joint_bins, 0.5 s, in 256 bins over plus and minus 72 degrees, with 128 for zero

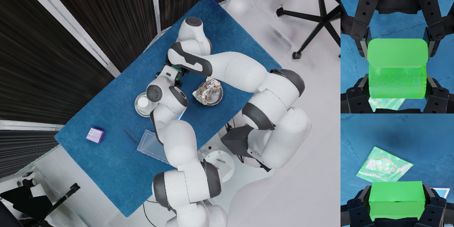R joints 10 22 -8 -115 33 123 5, 558 -149 124, -15 40 -90, -94 -35 0, 58. L joints -24 23 -8 -120 -40 160 30, 543 -108 122, 15 -42 -90, -94 -34 1, 58. Camera 312 105 1496, 8 -6 -99, -67 -74 0

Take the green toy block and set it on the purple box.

128 128 128 128 128 127 128 255 128 128 128 128 128 128 128 55
